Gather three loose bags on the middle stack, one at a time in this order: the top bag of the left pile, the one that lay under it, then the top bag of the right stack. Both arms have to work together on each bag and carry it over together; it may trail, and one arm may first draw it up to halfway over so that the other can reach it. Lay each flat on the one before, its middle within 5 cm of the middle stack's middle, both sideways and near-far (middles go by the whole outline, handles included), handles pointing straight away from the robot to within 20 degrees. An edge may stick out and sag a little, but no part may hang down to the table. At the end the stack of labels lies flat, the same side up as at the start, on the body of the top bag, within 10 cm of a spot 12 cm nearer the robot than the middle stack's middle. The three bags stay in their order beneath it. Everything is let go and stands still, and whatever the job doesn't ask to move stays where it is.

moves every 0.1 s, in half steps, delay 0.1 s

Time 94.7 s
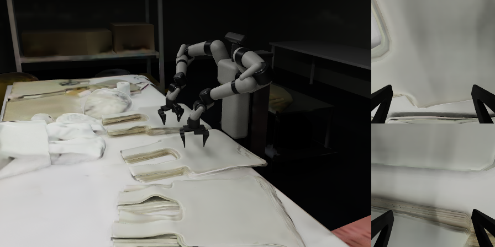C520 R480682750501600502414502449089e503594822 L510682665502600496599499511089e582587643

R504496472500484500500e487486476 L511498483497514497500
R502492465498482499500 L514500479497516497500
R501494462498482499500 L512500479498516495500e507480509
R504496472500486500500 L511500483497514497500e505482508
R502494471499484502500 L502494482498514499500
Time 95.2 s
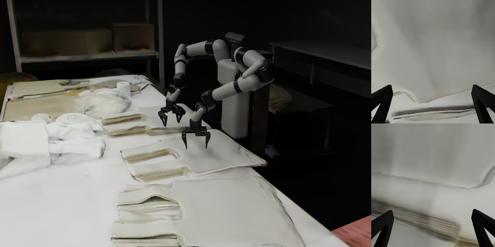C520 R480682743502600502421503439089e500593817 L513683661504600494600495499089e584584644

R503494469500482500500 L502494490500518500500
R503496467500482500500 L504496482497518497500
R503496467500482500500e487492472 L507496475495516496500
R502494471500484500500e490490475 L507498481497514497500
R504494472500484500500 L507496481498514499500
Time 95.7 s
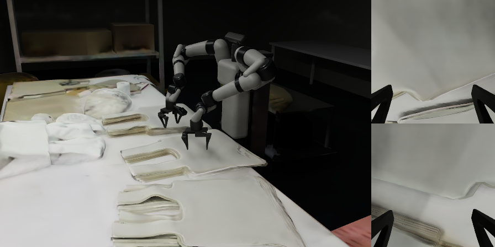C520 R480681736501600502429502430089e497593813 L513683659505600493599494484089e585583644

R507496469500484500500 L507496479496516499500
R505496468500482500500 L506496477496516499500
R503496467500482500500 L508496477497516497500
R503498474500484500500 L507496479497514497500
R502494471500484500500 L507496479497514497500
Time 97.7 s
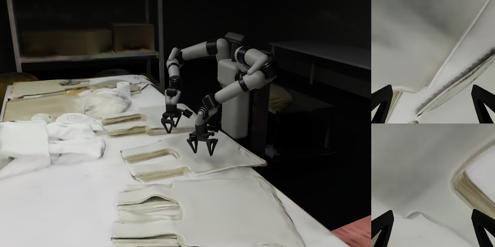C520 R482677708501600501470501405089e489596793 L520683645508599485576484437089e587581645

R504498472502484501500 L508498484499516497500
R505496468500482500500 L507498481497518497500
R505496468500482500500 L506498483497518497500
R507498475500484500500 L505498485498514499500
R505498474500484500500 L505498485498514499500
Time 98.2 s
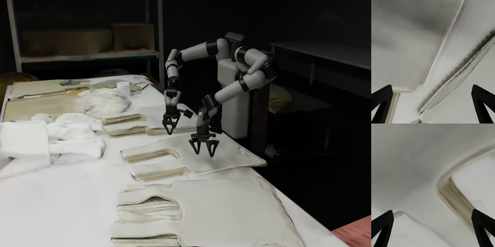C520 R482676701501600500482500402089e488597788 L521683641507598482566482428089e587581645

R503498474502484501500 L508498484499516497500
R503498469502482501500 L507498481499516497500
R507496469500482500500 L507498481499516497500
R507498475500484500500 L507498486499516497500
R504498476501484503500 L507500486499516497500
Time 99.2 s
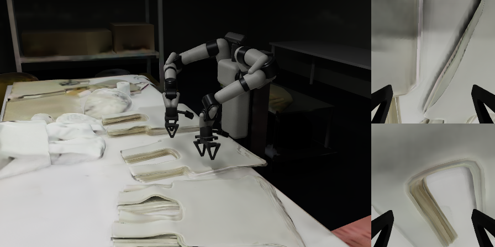C520 R482675688501600500506500400089e487600776 L524682634505597478544478413089e587581645

R505494474499484502500 L507500486499514496500
R508496473500484500500 L507500488499514497500
R507496475500486500500 L508500490499512497500
R504496478499488502500 L508498490499512497500
R502498482501488503500 L506498489499512497500
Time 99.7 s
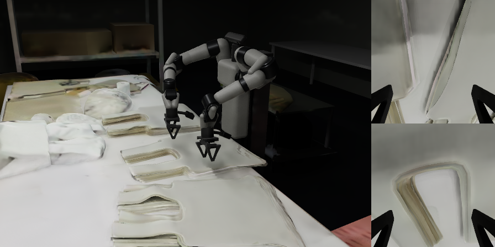C520 R483674682501600499516499401089e487600770 L525683632505597477534477409089e586581645

R503500486502490501500 L505498493499508497500
R502500488502492501500 L506500494499508497500
R503500491502490501500e504490482 L507500492499508497500
R502500488501490503500e505486481 L506500494501508498500
R503496486499492502500 L506498496501506498500
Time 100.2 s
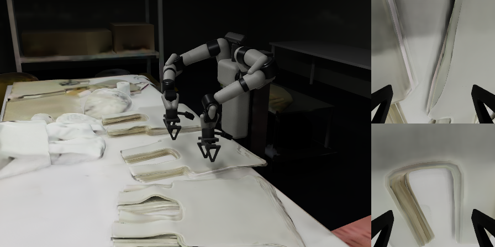C520 R483674679500600500522500402089e488600766 L525683630504597476527476407089e586581644

R509498486498492499500 L506498494499506497500
R506500489500492500500 L506498494499506497500
R504500489500492500500 L506498494499506497500
R505498487500492500500 L506500494499506497500
R506498489500494500500 L506500494498506499500
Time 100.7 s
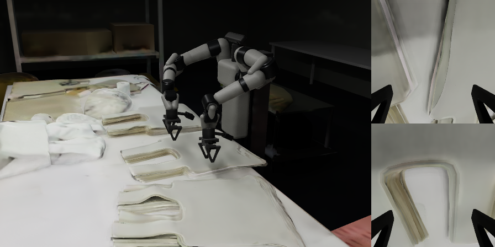C520 R483673676500600500527500404089e489599763 L526683629504597475522475406089e586582644

R505500491500494500500 L506498494500506500500
R503500491500492500500e505492485 L506498494501506498500
R502500490501492503500e506490483 L506498494499506497500
R502498488499492502500 L506498496499506497500
R508498490500492500500 L505500498
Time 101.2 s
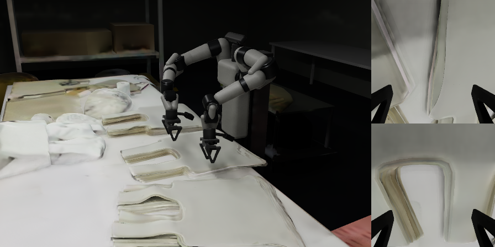C520 R483673674500600500530500405089e489599761 L526683627503597475518475405089e587582644

R504500495 L504500499
R503500497 L504498499
L504498499
L503498499
hold
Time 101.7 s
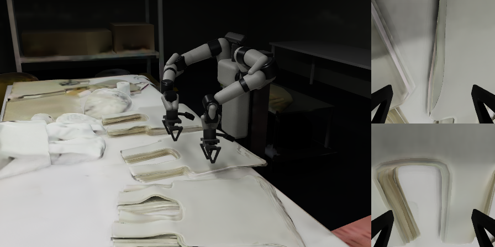C520 R484673673501600500532500405089e490599759 L527683627503597475516475405089e587582644

hold
hold
hold
hold
L507510498500500500470
L512520496500500500470
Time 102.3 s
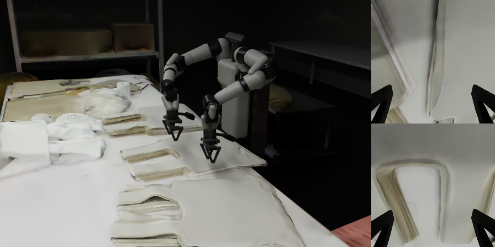C520 R484673673501600500533500406089e490599759 L527683627503597475516474405083e587582644

L517528495500500500482
L518532498
L513524498
L511522500500498500471
L510526495500498500471
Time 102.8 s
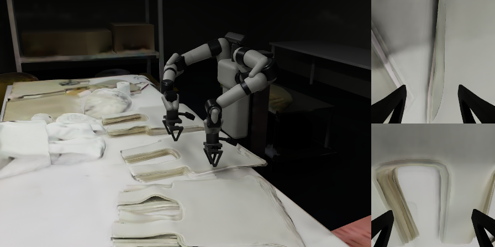C520 R484673673501600500533500406089e490599759 L530688626503597474515474405052e587583644

L515532493501498498482
L517534495
L510522495
L508524496500500500494
Re503490497 L507528492499500502494
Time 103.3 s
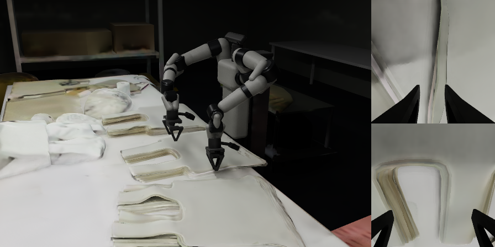C520 R484673673501600500533500406089e490598759 L533693625504597475516474405027e587585643

Re503490497 L509536493
L510530497
R503498497 L504528495
L502530494
L501528496
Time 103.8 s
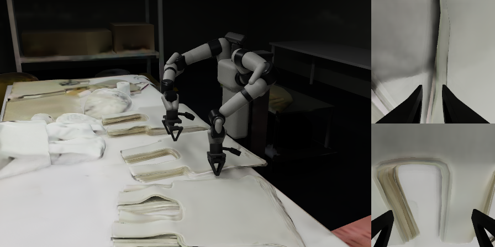C520 R483673673500600500533500406089e490598759 L534699623503597474516474405022e586587643

L500516500501498498478
L498508499500500500478
L499504497500500500491
L500504500500500500492
L500504500500498500492
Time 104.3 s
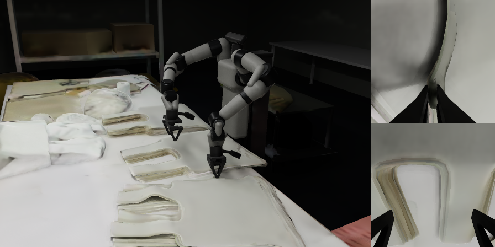C520 R483673672500600500533500406089e490598759 L534701623504597475516474405008e584589642

L500504500500498500492
R503508492494502498500 L500492500
R506514483489504496500 L500478500
R506518479484504496500 L500468500
R502518484488506498500 L500470500
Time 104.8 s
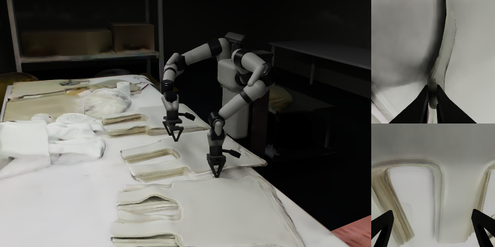C520 R485674670503600494532494406089e490598759 L534700623504597475516474405008e585588642

R502516482488506498500 L502472501
R499516478488506498500 L502470501
R501518479486506497500 L502466501
R502516484488506498500 L500470500
R502516482488506498500 L500474506
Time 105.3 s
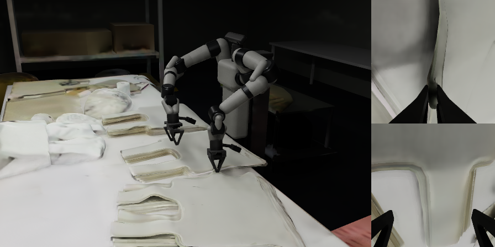C520 R486677665505598483529482406089e490603759 L534693622504597474516474405008e587585644

R504518478486506497500 L500474513
R503520475486506497500 L498472516
R504520476486504497500 L498470512
R502514482490504498500 L499478508
R500512483492504497493 L499484515502500501492
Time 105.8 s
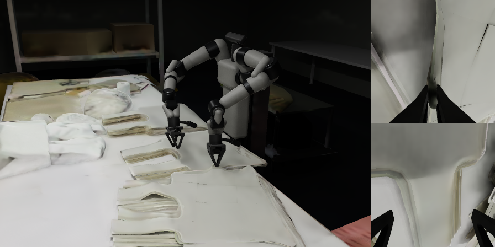C520 R488681659508596471526470408089e490607759 L533688625504597475516475405008e589582645

R500512477492506499493 L499488525
R504512472492504499500 L499490532502498501492
R505510470492504499500 L500490530502496501492
R501508479494504498500 L501492520
R500504483496502499482 L500496519502498501492
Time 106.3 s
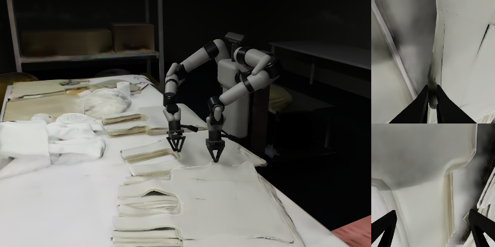C520 R490684654510594466523465409082e490611757 L533686631504597477518477404008e590581645

R498502482497502501482 L499502525
R501502479497502501490 L499506532504498499492
R504502478 L495504532504498501492
R502502477 L495504532504498501492
R501502479 L494504534504498501492
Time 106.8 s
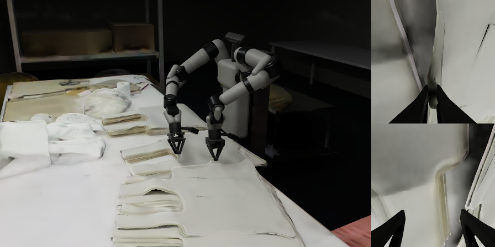C520 R490685650510593464522463410063e492612754 L533686637504598479520479404008e591581646

R502500484 L492504527
R500500487499500502483 L493504525504498501492
R500502489499500502483 L496504524
R500502489500500500490 L496504524
R502500490 L498506523502500501492
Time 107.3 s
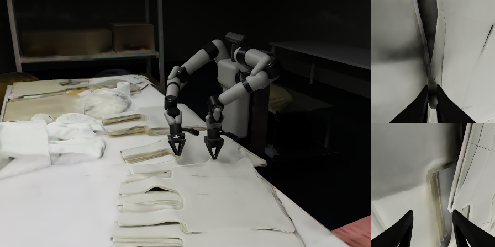C520 R491685647509593464522463410045e493613750 L532687642504598482522481404008e590581645

R502500490 L496504522
R501502492 L498504518502498501492
R498502493 L498504518
R500502494 L498504516
R499502496 L498504516504500501492
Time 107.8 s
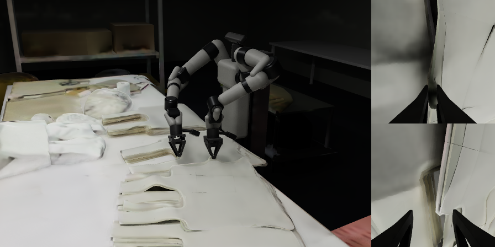C520 R491685644510593464522462410045e494613748 L532688645504598482523482404008e590581645

R499502496 L498502516
R498502495 L498502516
R498502495 L500504517
R500500494 L498504516503498499492
R500500494 L498504516
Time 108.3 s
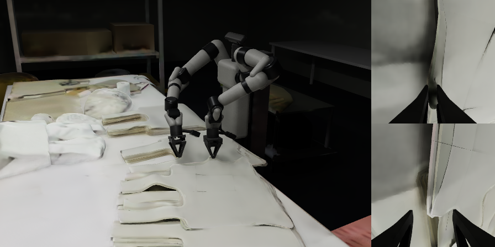C520 R492685643510593463522462410045e495614747 L531689648503599484523484404008e589582645

R499502496 L497502514
R499502496 L498502512
R498502495 L499504515502500501492
R498500495 L501504515
R498502499 L500502511
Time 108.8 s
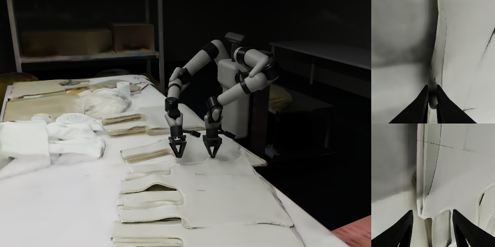C520 R492685641510592463522462410045e496614745 L531689650503599485524484404008e589582645

L501500509
R497502503 L500500506
R497502503 L500500506
R497502503 L500500506
L500500506
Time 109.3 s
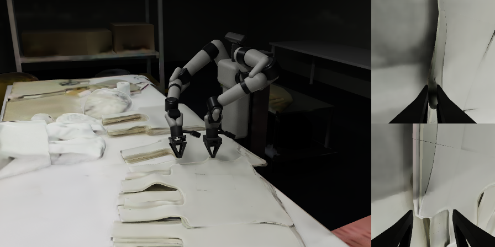C520 R492685641510593463522462410045e496614745 L531689650503599485524485404008e589582645

L501500504
hold
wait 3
R500512500500502500496
R500524500 L498500499
R500532500 L497502501
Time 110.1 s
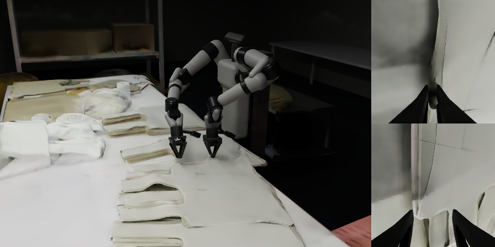C520 R492686642509593464522463410043e496615745 L531689651503599485524485404008e589582645

R501528498
R504526495498498499495
R506526494498498499495
R508530496
R508526496 L498502499
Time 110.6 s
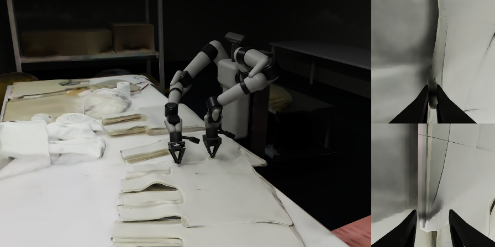C520 R491694642508593464521463409036e497618743 L531690651503599485524485404008e588582645

R506514496498498499464
R506504496498498499464
R506500496498498499478
R506498496498498499490
R506500496498498499490
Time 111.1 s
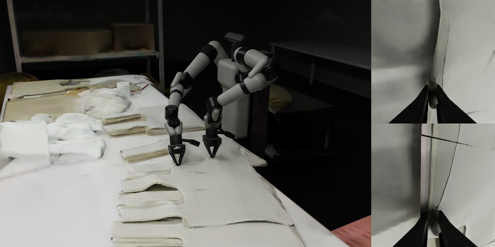C520 R491696642508593464521463409011e498619743 L531690652504599485523485404008e588582645

R505500498498498499490
R504488499 L499490502
R503476503 L499482504
R500468506 L499476504
R497468508502502501490 L494472504501500503492
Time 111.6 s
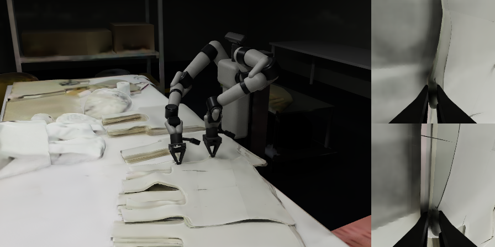C520 R491694642509592463522462410011e497618744 L531689652504599486524485404008e589582645

R497470509 L494472504
R497476509 L494476504
R494476511504502499490 L492474504
R494474511 L492472504
R495468509 L493470502
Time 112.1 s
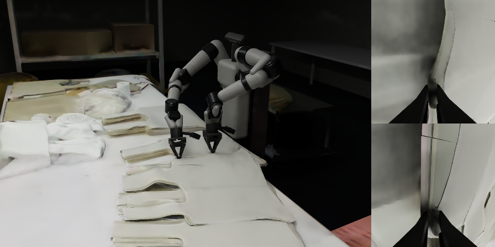C520 R491687643509593464523463410011e495615746 L531684654504599488525487404008e591580646

R495466507 L493472502
R497466508503502499490 L493472502
R497472508 L494476500
R498470506 L494476500
R497468508503502499490 L496474501
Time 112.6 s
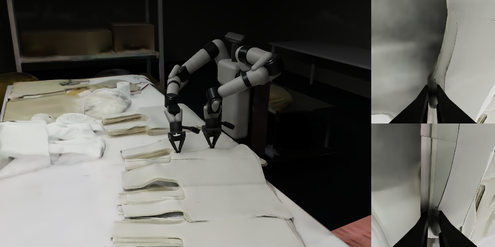C520 R491681645508593465522464409011e494611749 L530679656504599488525487404008e592578647

R497464508 L496472501
R498462506 L496474499
R500464506503502499490 L498474499
R501466504 L498478499500500500492
R502476501 L499488496
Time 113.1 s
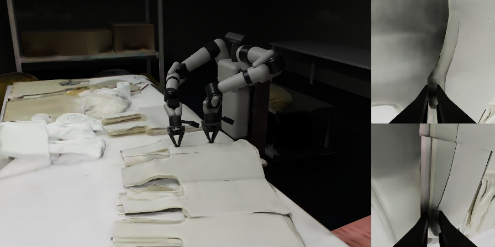C520 R490674647508594467522466408011e492608751 L529673657503599488525488404008e594576648

R503486499 L500496494
R505492498 L501498496
R505492498 L501498496
R505492498 L501498496
R503492497 L501498496
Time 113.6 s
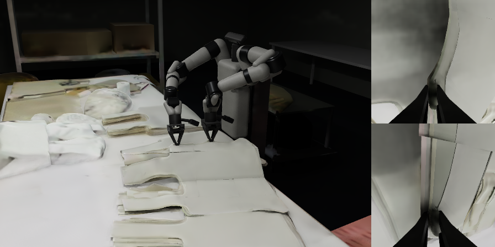C520 R490673647508594467521467408011e492607751 L529672657503599488525488404008e594576648

R503494499
hold
hold
hold
hold
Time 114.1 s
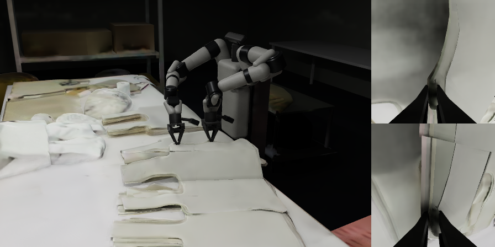C520 R490672647508594467521466408011e492607751 L529672657503599488525488404008e594576648

hold
hold
R495494507504498501490 L495494509
R489490513506496502490 L488488517501498503492
R485486518507494505490 L486486521501496503492
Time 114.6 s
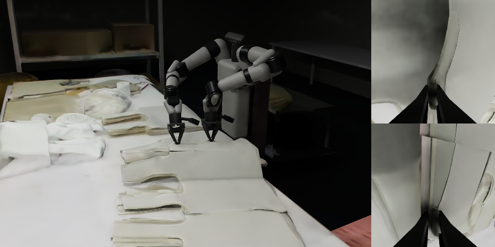C520 R490671647508594468522467408011e492606751 L529671658504599488525488404008e594576648

R482488521509494503490 L483486524502496501492
R481490523509494503490 L481486523502496501492
R480488520509496503490 L481486523501496503492
R482488521509496503490 L481486523501496503492
R482490519508496503490 L484488520
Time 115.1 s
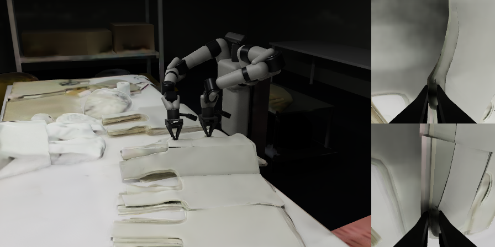C520 R487667651507596475526474407011e492603752 L526668663504599490529490405008e593575648

R482494521508496503490 L482490521502496501492
R481494523508496503490 L480490525504496501492
R479494524509496503490 L479490524503496503492
R479492522509496503490 L480490525501496503492
R479492522509494503490 L480490525501496503492
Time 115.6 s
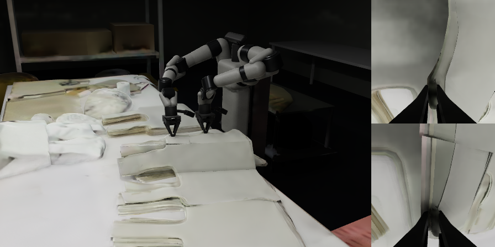C520 R484665655506598481530480407011e492600752 L522665668503600493533492406008e591575648

R479492524509494503490 L480490525501496503492
R479494522508496503490 L480488525501496503492
R484496520506498502490 L484492520
R482498521506498502490 L482494519502496501492
R481500523508494503490 L480496525504496501492
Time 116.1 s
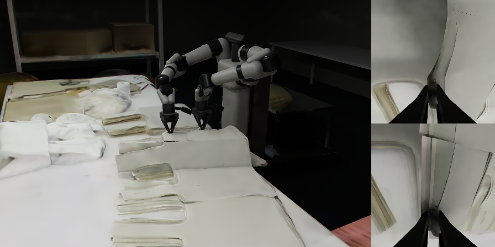C520 R481662659505599486534485407011e492598753 L519663674503600494536494407008e588575648

R479500524508494503490 L478496526501496503492
R479500524508496503490 L480496527501496503492
R480498525507496505490 L480496527501496503492
R480498525508496503490 L478494526501494503492
R480500527508494503490 L480494527502494501492
